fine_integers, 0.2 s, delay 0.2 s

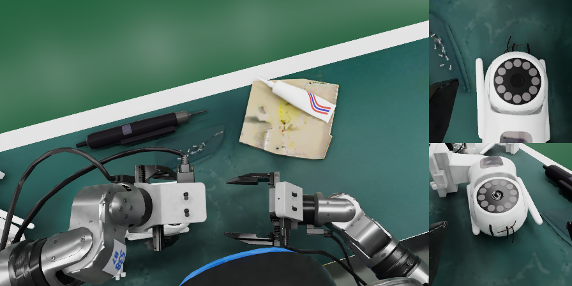R 175 -32 101, 32 93 -16, 94 -33 -1, 81. L 198 57 141, 3 -39 -92, -97 23 -13, 81. Camera 109 18 691, 29 -9 -95, -28 -96 0
17540,-3183,10107,-15952,-11202,-13432,8072,19817,5727,14088,17645,-22806,4879,8067

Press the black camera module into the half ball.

17565,-3197,10079,-15952,-11193,-13441,8180,19676,5667,14274,17630,-22682,4794,8139
